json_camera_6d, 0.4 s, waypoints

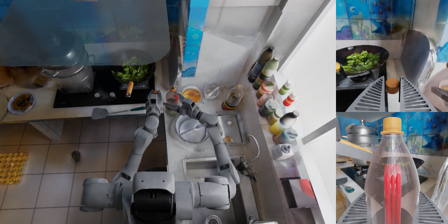R 12 -92 1401, -75 -47 47, 65 -67 37, 104. L -79 -129 1337, 3 -65 76, 100 4 0, 30. Camera 1322, 2 -48 -88
{"right": {"position": [0.012, -0.092, 1.401], "rotation": [-0.141, -0.581, -0.802, 0.647, -0.667, 0.370], "gripper": 0.104}, "left": {"position": [-0.079, -0.129, 1.337], "rotation": [0.030, -0.757, -0.652, 0.999, 0.040, -0.001], "gripper": 0.030}}

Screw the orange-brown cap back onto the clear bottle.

{"right": {"position": [0.012, -0.092, 1.401], "rotation": [-0.140, -0.580, -0.802, 0.648, -0.666, 0.369], "gripper": 0.065}, "left": {"position": [-0.040, -0.171, 1.252], "rotation": [0.020, -0.745, -0.667, 1.000, 0.022, 0.006], "gripper": 0.000}}
